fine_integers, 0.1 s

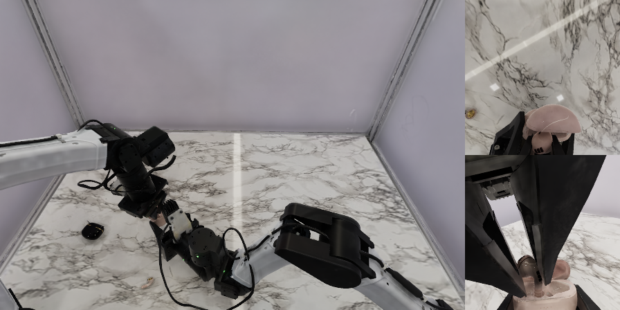R 266 165 83, 69 72 -1, 72 -69 -3, 49. L 264 177 115, 12 -11 -99, 89 -44 16, 16. Camera -158 -6 673, 75 -1 -66, 0 -100 2
26589,16535,8334,-17579,-7166,-17246,4906,26410,17688,11482,25390,15700,686,1551

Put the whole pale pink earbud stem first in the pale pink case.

26502,16639,8555,-17375,-7139,-17229,3784,26405,17681,11481,25392,15711,727,1402
